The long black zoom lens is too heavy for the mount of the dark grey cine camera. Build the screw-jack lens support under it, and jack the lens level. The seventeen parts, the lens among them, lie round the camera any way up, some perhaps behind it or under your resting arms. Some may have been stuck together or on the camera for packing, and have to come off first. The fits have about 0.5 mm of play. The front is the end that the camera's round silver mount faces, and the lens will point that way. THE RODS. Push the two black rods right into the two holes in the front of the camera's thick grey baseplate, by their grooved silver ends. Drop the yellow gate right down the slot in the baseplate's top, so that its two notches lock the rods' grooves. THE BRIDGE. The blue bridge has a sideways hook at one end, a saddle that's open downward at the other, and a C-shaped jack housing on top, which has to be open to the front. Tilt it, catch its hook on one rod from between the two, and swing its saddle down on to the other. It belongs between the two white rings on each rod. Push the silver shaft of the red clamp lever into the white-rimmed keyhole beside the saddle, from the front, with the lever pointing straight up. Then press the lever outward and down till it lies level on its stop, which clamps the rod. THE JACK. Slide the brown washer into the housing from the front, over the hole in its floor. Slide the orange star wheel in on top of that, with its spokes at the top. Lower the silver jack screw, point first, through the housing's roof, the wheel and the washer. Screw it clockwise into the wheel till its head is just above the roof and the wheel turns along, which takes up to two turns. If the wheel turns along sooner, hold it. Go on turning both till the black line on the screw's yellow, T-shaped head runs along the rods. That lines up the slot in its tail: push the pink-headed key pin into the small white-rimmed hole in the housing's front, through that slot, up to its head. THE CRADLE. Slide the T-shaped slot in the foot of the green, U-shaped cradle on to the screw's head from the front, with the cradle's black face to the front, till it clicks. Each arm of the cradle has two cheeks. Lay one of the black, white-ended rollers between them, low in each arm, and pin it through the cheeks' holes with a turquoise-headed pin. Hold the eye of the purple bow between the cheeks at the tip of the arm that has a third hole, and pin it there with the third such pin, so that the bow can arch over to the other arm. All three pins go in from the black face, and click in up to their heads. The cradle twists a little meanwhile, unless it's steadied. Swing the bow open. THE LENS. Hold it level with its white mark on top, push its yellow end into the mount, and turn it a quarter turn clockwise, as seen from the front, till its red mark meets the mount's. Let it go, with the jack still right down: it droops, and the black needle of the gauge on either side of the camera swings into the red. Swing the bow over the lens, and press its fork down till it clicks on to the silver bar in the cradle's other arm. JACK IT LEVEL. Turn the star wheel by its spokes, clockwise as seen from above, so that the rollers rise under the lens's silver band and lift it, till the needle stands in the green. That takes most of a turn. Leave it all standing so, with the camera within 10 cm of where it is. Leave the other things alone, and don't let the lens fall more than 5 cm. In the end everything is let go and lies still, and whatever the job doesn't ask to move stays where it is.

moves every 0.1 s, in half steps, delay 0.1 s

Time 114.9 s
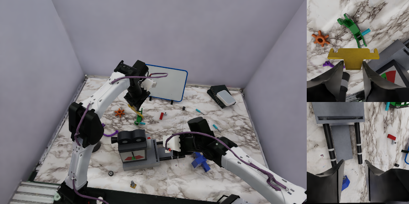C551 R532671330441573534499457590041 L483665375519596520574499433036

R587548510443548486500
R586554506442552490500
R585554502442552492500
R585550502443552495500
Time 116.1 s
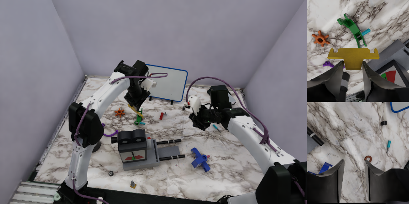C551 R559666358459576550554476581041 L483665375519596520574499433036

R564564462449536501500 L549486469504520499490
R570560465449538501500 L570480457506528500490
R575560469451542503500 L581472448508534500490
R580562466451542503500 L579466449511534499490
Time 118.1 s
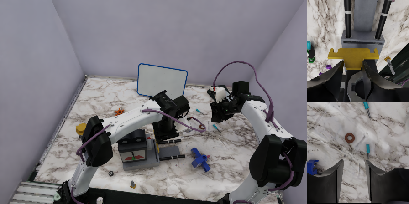C551 R585672363475586544586499551044 L512671332512599501519499402036

R497506489 L492510479501508503490
R497500497 L494502486502508501490
R497496503 L495502490504506499490
R498494506 L496500492504504499490
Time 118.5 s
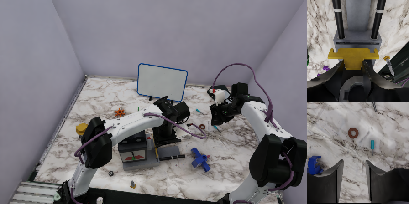C551 R585674360475588541586501551044 L511674329510599500516498401036

R498494506 L495504494
R498494506 L495504494
R498494506 L495506494
R498494506 L495500496
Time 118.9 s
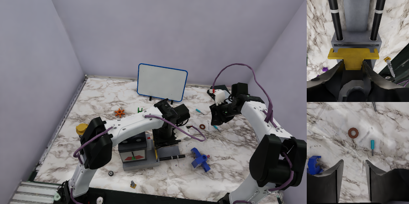C551 R585674360475588541586501551044 L511677329509600500515498401036

R498494506 L499492497
R498494506 L499488497
R498494506 L497486497
R501496504 L497486497
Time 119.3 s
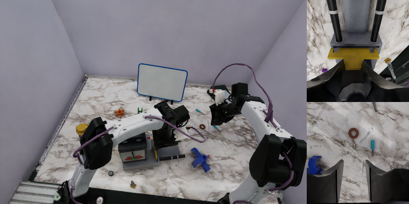C551 R584674360474588541586502551044 L511678329510600500515499401036

R501496504 L495488496
R501496504 L494488498
R501496503 L496494499
hold
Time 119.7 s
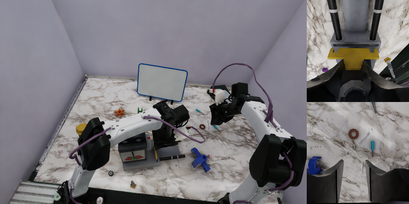C551 R584674361474587542586501551044 L511676328511599501515499401036

L498504499
L498504499
L498504499
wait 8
L503506497499500504490
L506510495
L509512492500500506490
L511514493500498506490
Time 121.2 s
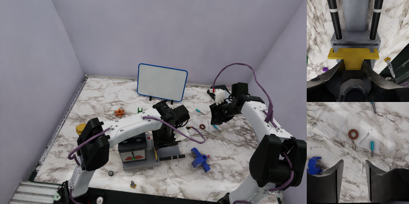C551 R584673361474587542586501551044 L511676328511599502514500401036

L510514495500498506490
L508512500499496504490
L505508504
L505504504
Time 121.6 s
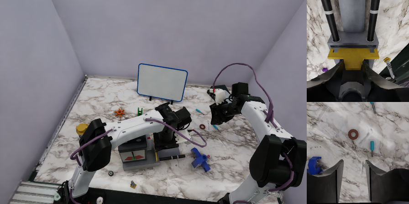C551 R584673361474587542586501551044 L512677326509600501513500401036

L505504504
L505504504
L505504504
L505502504
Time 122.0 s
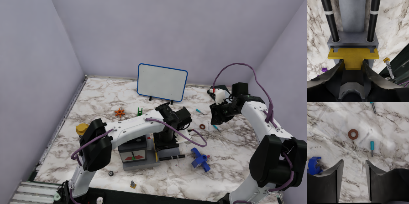C551 R584673361474587542586501551044 L512678327509600501514500401036

hold
hold
hold
hold
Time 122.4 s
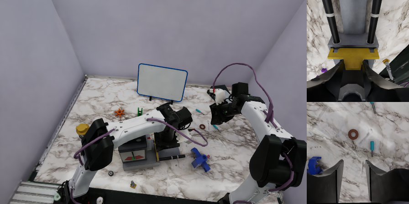C551 R584673361474587542586501551044 L513678327509600501515500401036

hold
hold
L499500502
L497500501
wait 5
L497500501
hold
L497506501
L497512503
L497518501
L499524504
L501524504
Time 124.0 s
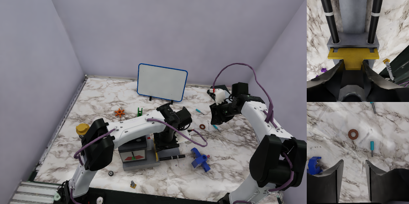C551 R584673361474587542586501551044 L512679327508600502515501401036

L499526502
L499522502
L499522502
L499522502
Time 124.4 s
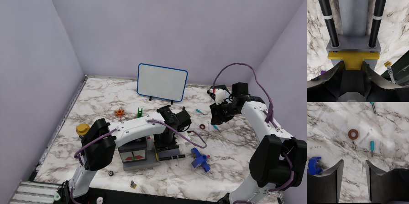C551 R584673361474587542586501551044 L512682327508600502515501401036

L499520502
L499516502
L499510502
L499508502
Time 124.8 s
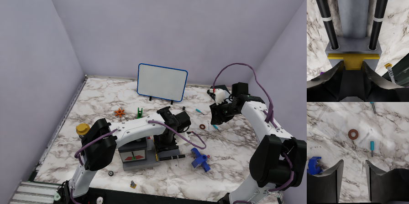C551 R584673361474587542586501551044 L512683327508600502515501401036

L499508502
L499508502
L499506502
L499504502
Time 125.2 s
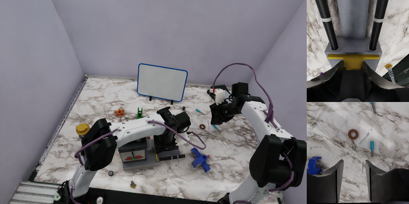C551 R584673361474587542586501551044 L512684327508600502515501401036

hold
hold
hold
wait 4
L499502502500498500514
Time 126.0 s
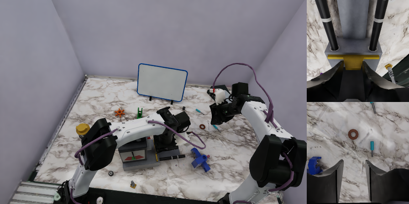C551 R584673361474587542586501551044 L512684327509600502515500401036

L499502502500498500514
L499502502499498502513
hold
hold
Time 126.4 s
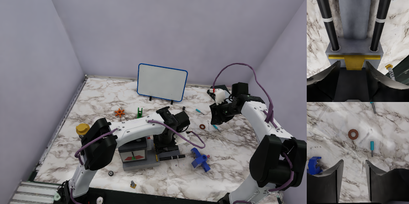C551 R584673361474587542586501551044 L512685328509600502515500401049

L501498496
L501494496
L501472496
L501450496
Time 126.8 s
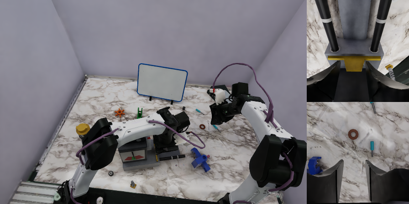C551 R584673361474587542586501551044 L512685327508600501515500401049

L506424495503500499500
L507408492503498497500
L520414483504494495500
L531424476504490493500
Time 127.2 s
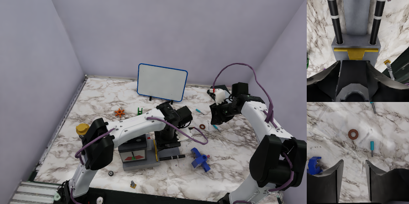C551 R584673361474587542586501551044 L514673329511599504516502401049

L554450467507486490500
L571474460508484488500
L563494465507484490500
L570500470507482485500
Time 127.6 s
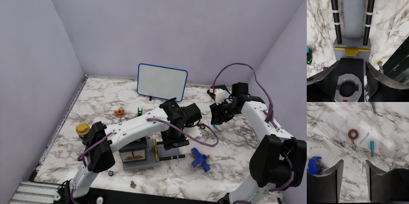C551 R584673361474587542586501551044 L523667324517598508520504402049

L581500477508478480500
L594494481510478474500
L605500480510476468500
L608506477508478467500
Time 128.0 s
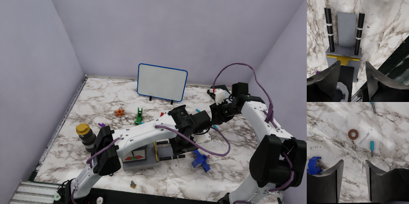C551 R584673361474587542586501551044 L533669320522597512528506404049

L600508481508478467500
L603518486508478467500
L600522487506478466500
L595524490506480466500
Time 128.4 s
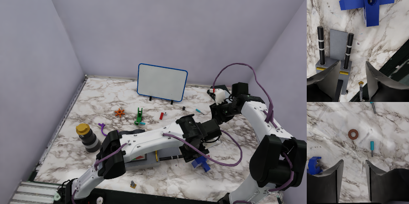C551 R584673361474587542586501551044 L544673316531594516536505407049

L571516493505486472500
L558520495505488478500
L547524498503490482500
L545528497503490482500
